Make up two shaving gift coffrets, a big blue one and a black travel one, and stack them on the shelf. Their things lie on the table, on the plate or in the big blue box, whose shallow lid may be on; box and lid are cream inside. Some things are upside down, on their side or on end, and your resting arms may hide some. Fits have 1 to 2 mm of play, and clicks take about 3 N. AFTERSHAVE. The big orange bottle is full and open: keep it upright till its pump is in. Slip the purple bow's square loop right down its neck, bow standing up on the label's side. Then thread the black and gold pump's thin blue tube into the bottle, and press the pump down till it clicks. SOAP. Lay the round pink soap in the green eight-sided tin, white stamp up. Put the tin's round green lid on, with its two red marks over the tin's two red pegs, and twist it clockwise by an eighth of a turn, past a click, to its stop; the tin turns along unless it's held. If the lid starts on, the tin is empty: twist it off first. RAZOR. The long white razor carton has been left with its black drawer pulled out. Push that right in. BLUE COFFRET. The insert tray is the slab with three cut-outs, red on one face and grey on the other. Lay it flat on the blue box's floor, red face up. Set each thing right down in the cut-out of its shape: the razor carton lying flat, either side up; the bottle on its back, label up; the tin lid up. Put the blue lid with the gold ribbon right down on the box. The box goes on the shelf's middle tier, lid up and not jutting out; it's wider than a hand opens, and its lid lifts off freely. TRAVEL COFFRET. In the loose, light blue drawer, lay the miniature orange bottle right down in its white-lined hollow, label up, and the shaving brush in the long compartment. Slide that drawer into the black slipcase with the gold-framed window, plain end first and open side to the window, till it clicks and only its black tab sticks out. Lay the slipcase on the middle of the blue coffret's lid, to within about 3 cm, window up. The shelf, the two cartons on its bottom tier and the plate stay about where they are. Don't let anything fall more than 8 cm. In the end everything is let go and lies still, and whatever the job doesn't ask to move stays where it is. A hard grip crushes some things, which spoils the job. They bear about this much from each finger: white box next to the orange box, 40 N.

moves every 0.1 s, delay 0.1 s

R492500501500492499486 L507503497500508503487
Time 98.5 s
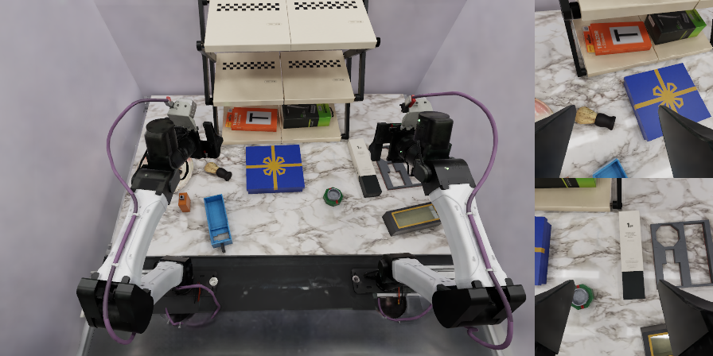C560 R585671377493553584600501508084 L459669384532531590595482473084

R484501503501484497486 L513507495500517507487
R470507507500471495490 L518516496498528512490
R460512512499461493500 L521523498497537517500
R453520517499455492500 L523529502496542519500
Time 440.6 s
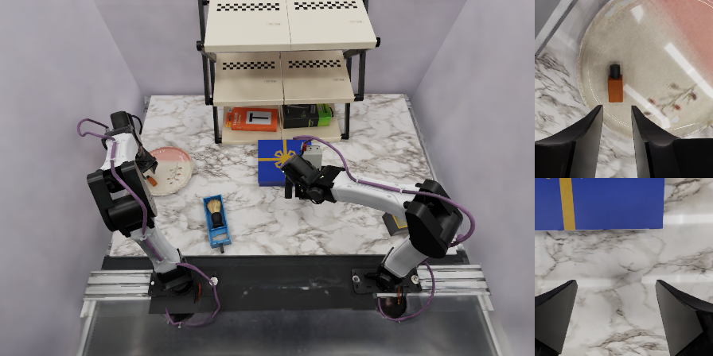C560 R532719367499579561600500502079 L398721383475593526570499571028

L500520496
L500521495497500499500
L500522495497500499500
L500521495497500499500
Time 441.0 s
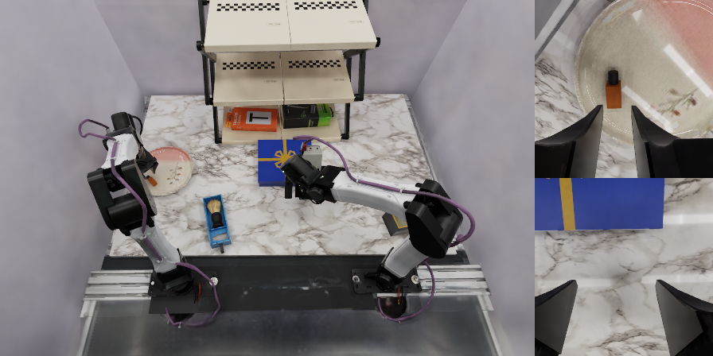C560 R532719367499579561600500502079 L398723384475593527570498571028

L500521495497500499500
L500521494497500499500
L500522494
L500522494
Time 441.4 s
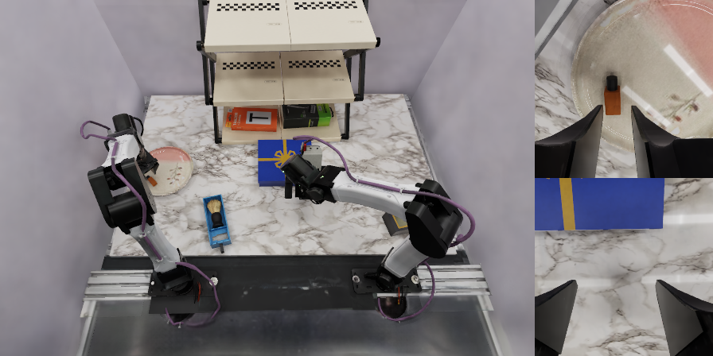C560 R532719367499579561600500502079 L398725385475593527570499571028

L500522493497500499500
L500522492496500499500
L501521491496500499500
L501518491496500499500
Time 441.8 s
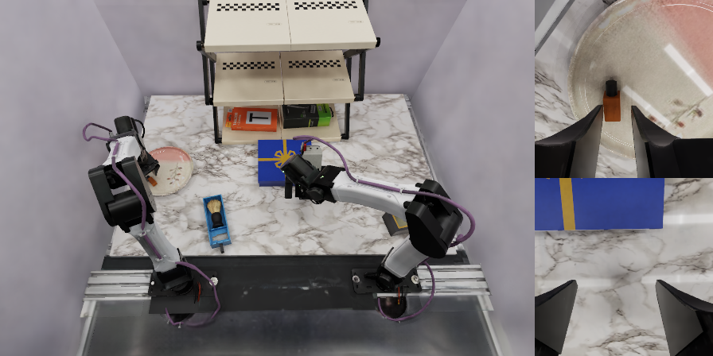C560 R532719367499579561600500502079 L397728385475593526570499571028

L501516491497500499500
L501515491497500499500
L501515491497500499500
L501514491497500499500
L501514491497500499500
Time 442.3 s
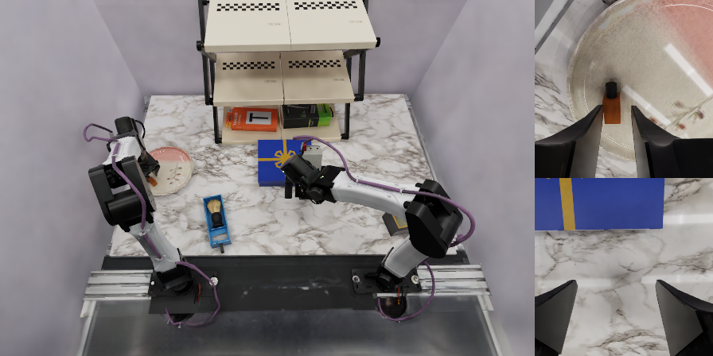C560 R532719367499579561600500502079 L397729385475593526570499571028

L500500500500500500500
L500500500
L499498502
L499497502
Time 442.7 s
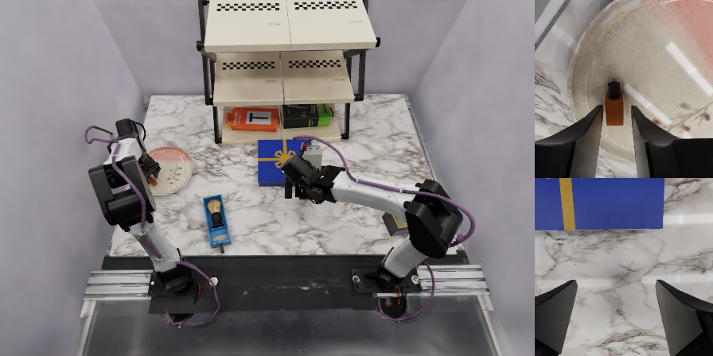C560 R532719367499579561600500502079 L397730384475593525570499571028

L499498501
L499498501
L499498501
L501495500
L503492499499500500500
L503490499
L503488500500500500500
L502488502
L501488503
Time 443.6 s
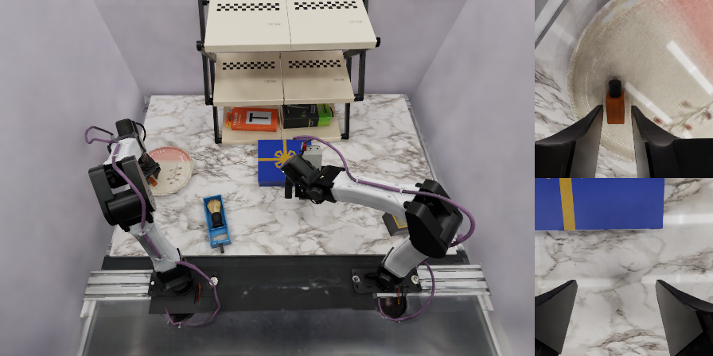C560 R532719367499579561600500502079 L398730383476594524570500571028

L501488504
L501488504
L501488504
L501488504
L500489503
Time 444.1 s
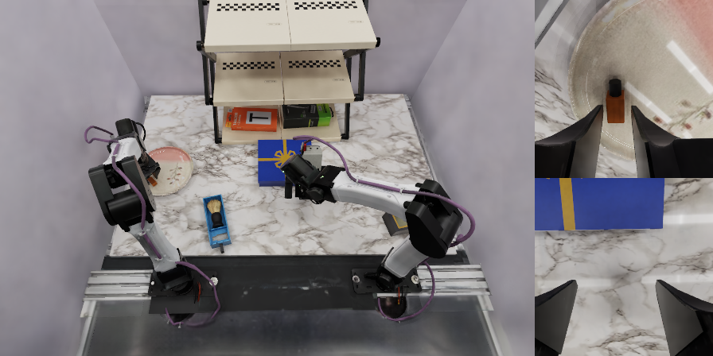C560 R532719367499579561600500502079 L398730383475594524570500572028

L500492501
L501494500
L501495500
L500496501
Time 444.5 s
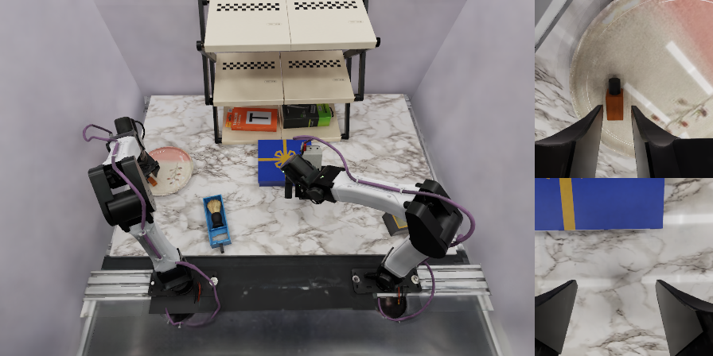C560 R532719367499579561600500502079 L398728383475594524570500572028

L500497501
hold
hold
hold
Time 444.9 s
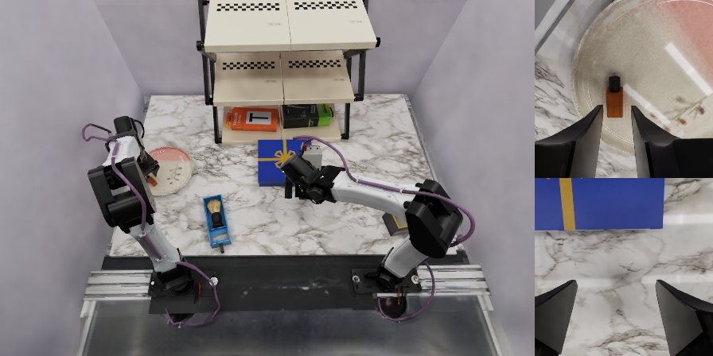C560 R532719367499579561600500502079 L398727383475594525569499572028

L502500497499501499500
L504499493497501499500
L502498492
L500496494499500499500
L499497496
L499498498
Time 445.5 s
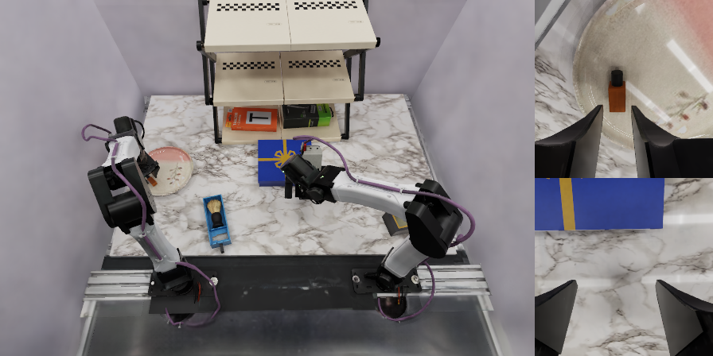C560 R532719367499579561600500502079 L398727382476594524569500572028

hold
hold
L500501498
L500501498
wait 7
L499503500
L498506501500501501500
L497506501
L497509502
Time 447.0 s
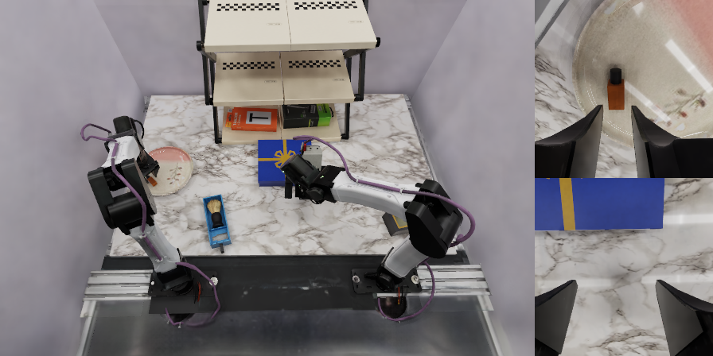C560 R532719367499579561600500502079 L399726382476594524570499572028

L497512502
L497512502
L497515501
L498518501
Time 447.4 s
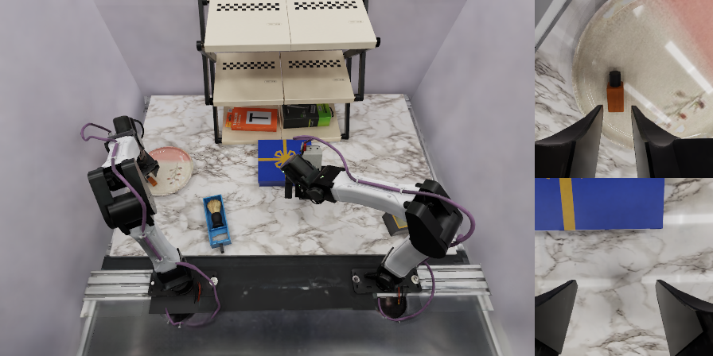C560 R532719367499579561600500502079 L398726383476594525570499571028

L498518500
L499520499
L499522498497499499500
L499522497497499499500
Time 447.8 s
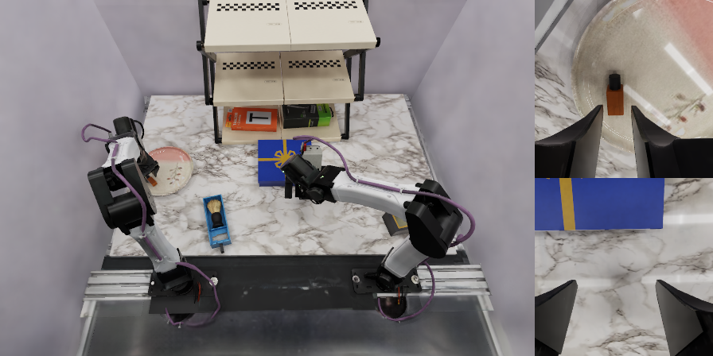C560 R532719367499579561600500502079 L398727383475593526570499571028

L499521498496500499500
L499521497496500499500
L500520497496500499500
L500519498497500499500
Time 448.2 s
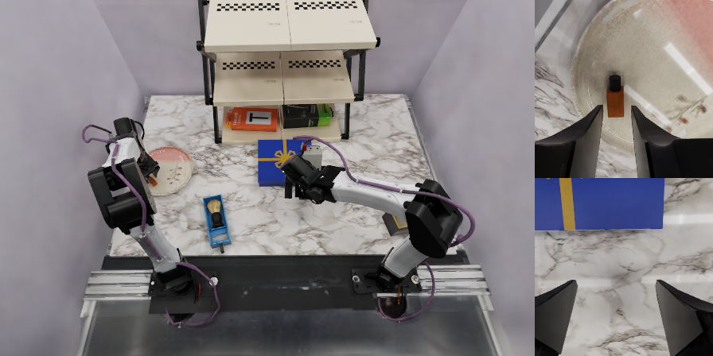C560 R532719367499579561600500502079 L398728383475593526570499571028

L500519498497500499500
L500519498497500499500
L500517497497500499500
L500511498
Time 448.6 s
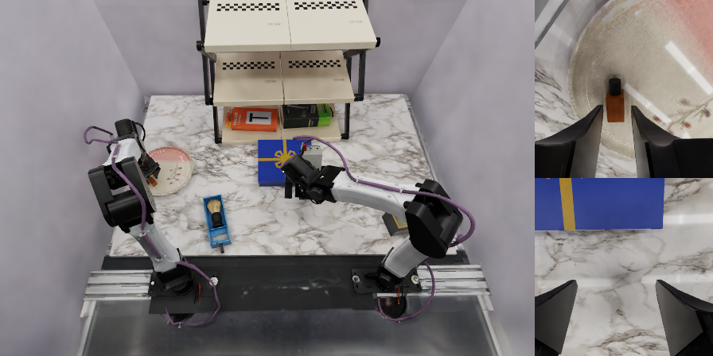C560 R532719367499579561600500502079 L398731383476594525570499571028

L499503500
L499498502
L499498501
L500498500
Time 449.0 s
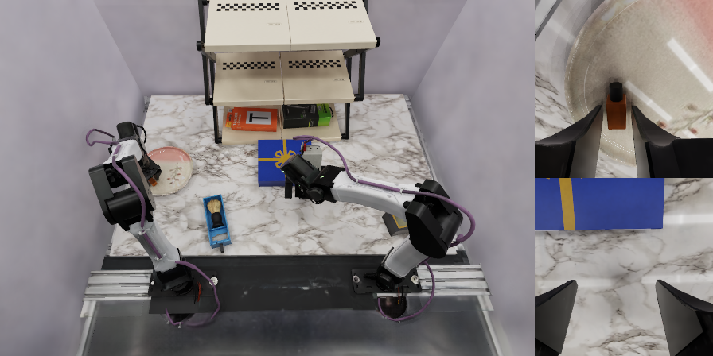C560 R532719367499579561600500502079 L398733382476594524570500571028

hold
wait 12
L500499500500499500479
L500499500500499500479
L500499500500500500486
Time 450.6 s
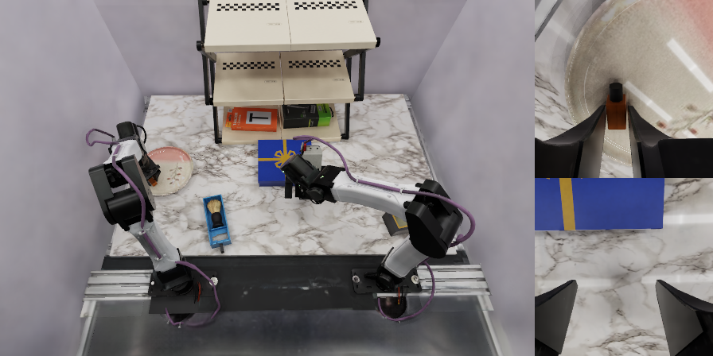C560 R532719367499579561600500502079 L398733382476594524570500571019

L500499500500500500490
L500499500500500500490
L500499500500500500490
L501497497499500499490
L503496495498501499490
L506488493497504499490
L510479493497508499490
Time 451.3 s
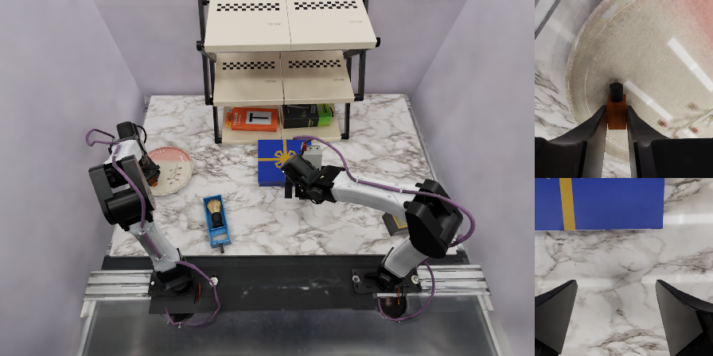C560 R532719367499579561600500502079 L398733381477595522570500571018

L518467494499513500490
L526457496501518500490
L540454498504523501490
L554456499506527502490
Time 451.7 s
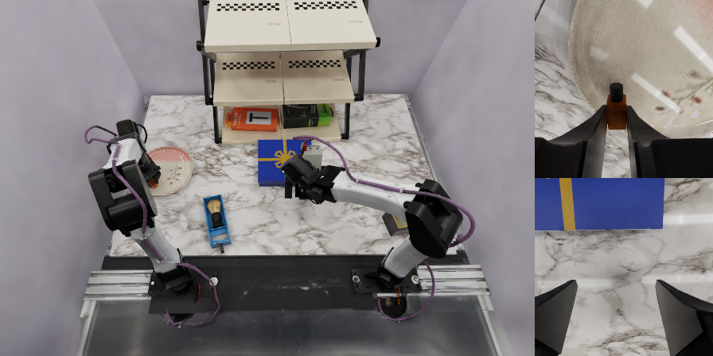C560 R532719367499579561600500502079 L403726378480595522577502564018

L566472497507529502490
L572490493506530501490
L570517487503530500490
L565532491503530500490
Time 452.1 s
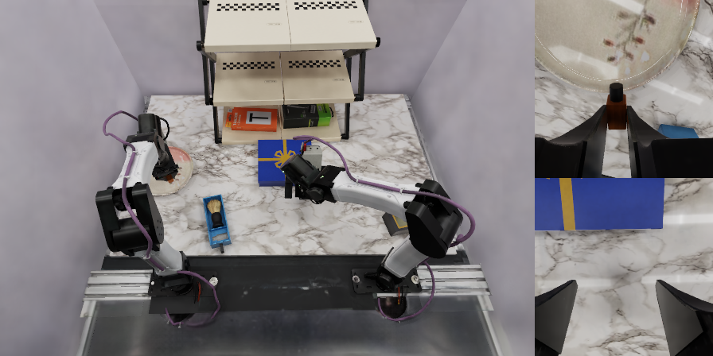C560 R532719367499579561600500502079 L423716376486593534592500539018

L548539494502524500490
L533537498502519500490
L517528505503511500490
L508524507503506500490
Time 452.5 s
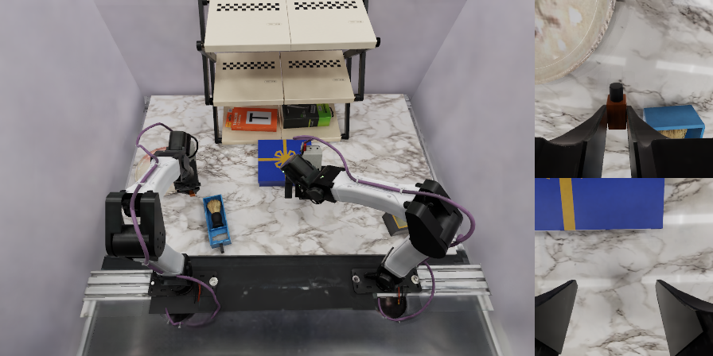C560 R532719367499579561600500502079 L438727370495594533599500516018

L505520507502504500490
L504520505
L504517504
L504514503499503500490
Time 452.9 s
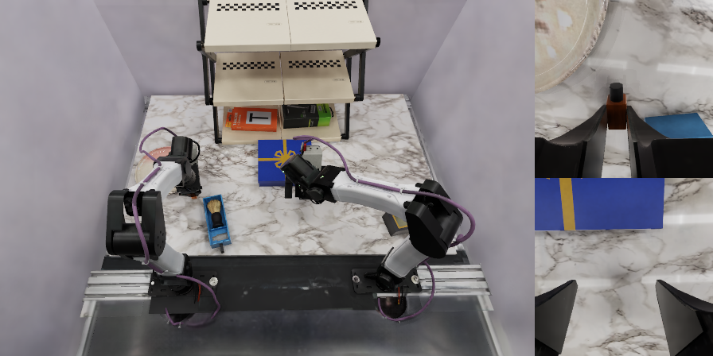C560 R532719367499579561600500502079 L438731370495594535599500515018

L504511504
L504510504
L504509503
L504509503
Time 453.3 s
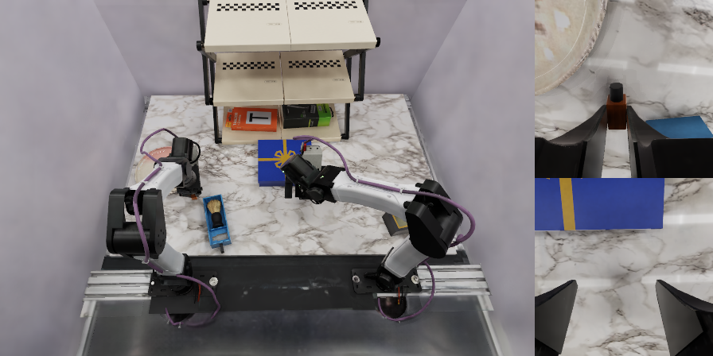C560 R532719367499579561600500502079 L438732370495594535599500514018

L504508503
L503508503
L502505501
L501502501
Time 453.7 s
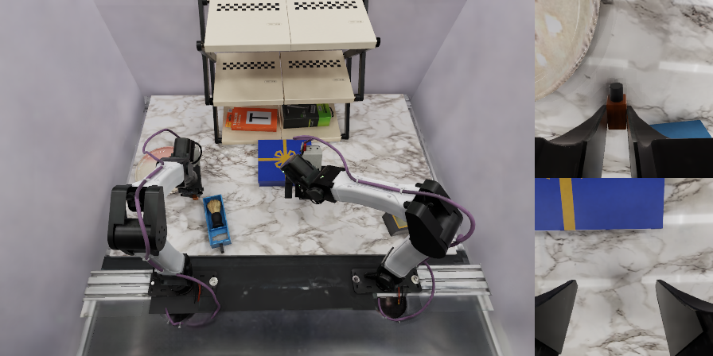C560 R532719367499579561600500502079 L439734371495594534599500513018

hold
hold
hold
hold
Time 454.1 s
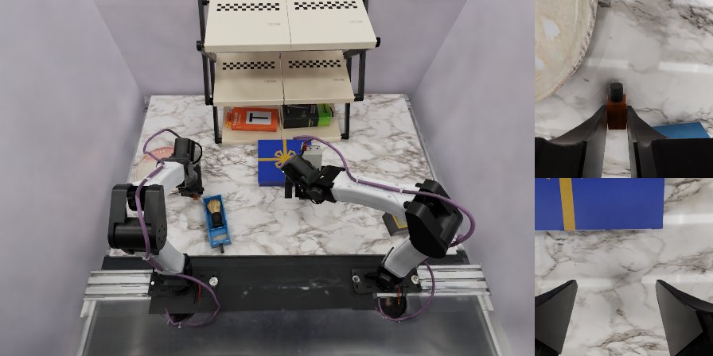C560 R532719367499579561600500502079 L439734371496594534599500512018

L500500499500499500514
L500500499500499500513
L500500499500499500512
hold
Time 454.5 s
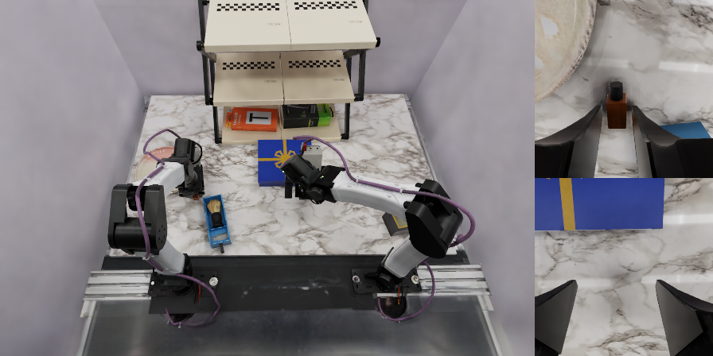C560 R532719367499579561600500502079 L439735371496594534599500512030

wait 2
L500498498499500500500
L499497495498500500500
L499492492
L500487490497500500500
L500478488496500500500
L501470488496500500500
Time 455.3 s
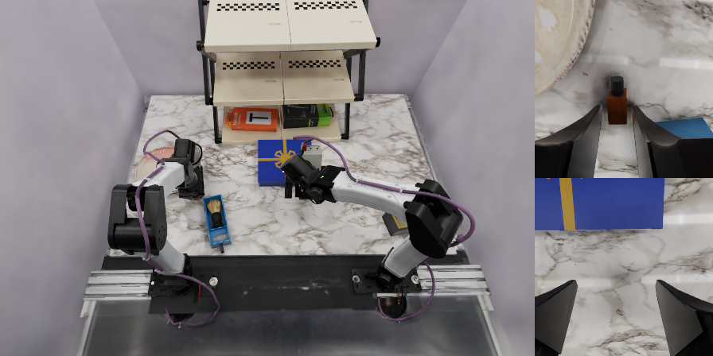C560 R532719367499579561600500502079 L439735368496595531599501512030

L500468493494500499500
L500469498493500499500
L499478499488500498500
L499487497484500498500
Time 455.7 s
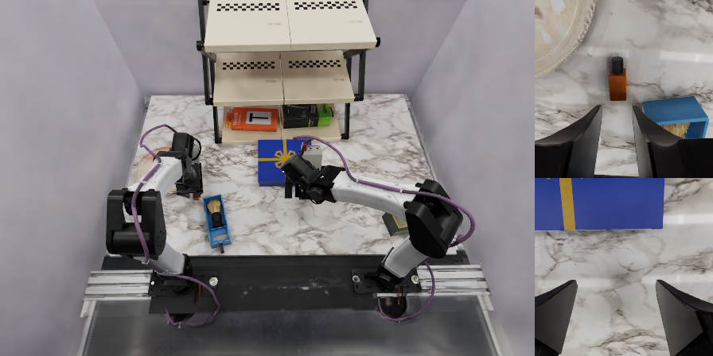C560 R532719367499579561600500502079 L439727368496596528599501512030

L499496494479500497500
L498498492478500497500
L497495492477500497500
L497492492478500497500
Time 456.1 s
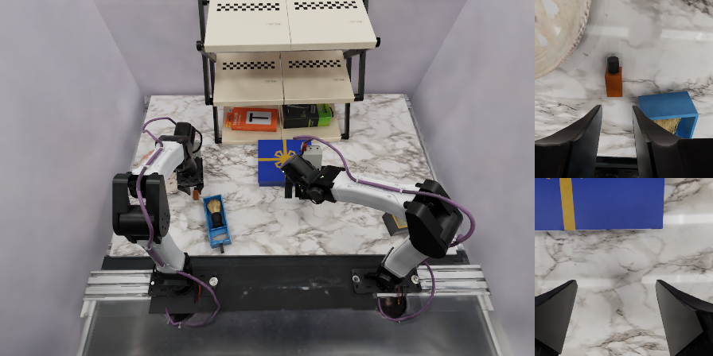C560 R532719367499579561600500502079 L440726369498599512599500511030

L497491493477500497500
L497492491476500497500
L497493493477500497500
L497493494479500497500
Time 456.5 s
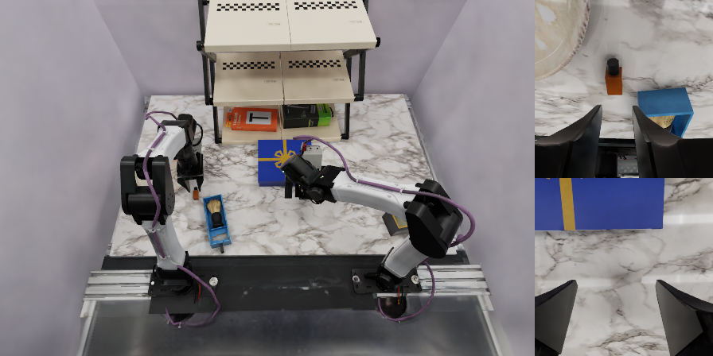C560 R532719367499579561600500502079 L440726371500600495599500512030

L497494495483500497500
L497493495486499498500
L496493495489499498500
L497493495492499498500
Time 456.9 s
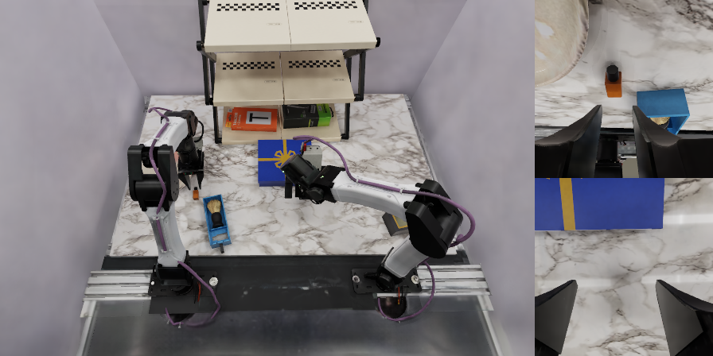C560 R532719367499579561600500502079 L440726373502599483599500512030

L497494494494500499500
L497494493495500499500
L497494493495500499500
L497494494495500499500
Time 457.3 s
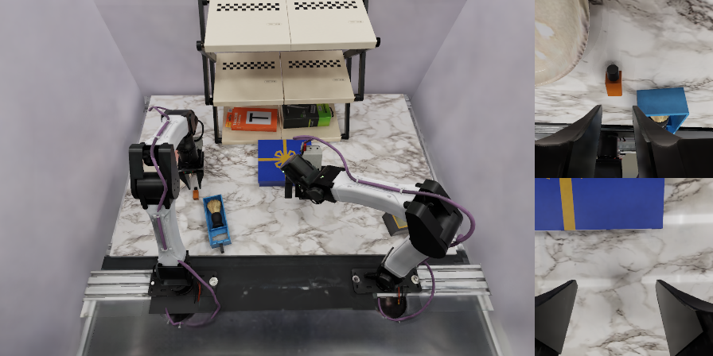C560 R532719367499579561600500502079 L440726373502598481599500512030

L497494494495500499500
L497495495496500499500
L498497495497500499500
L499498496
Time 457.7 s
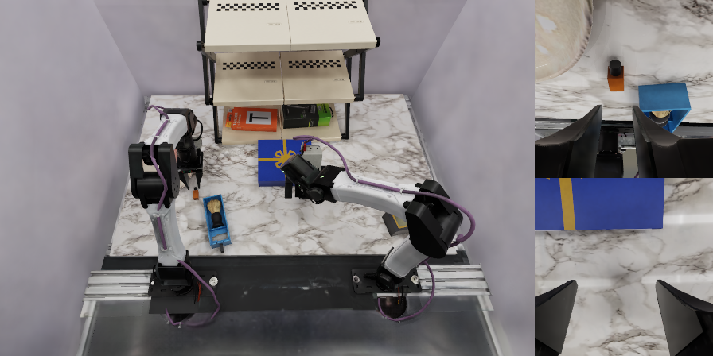C560 R532719367499579561600500502079 L439725372502598478599500512030

hold
hold
hold
L500501502
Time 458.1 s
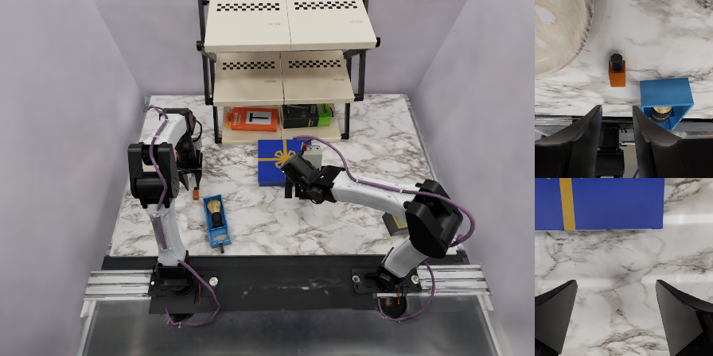C560 R532719367499579561600500502079 L439724371503597476599500512030

L500501502
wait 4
L500503505503499500518
L500506508504499500518
L500514507504498500513
L500521504503497500500
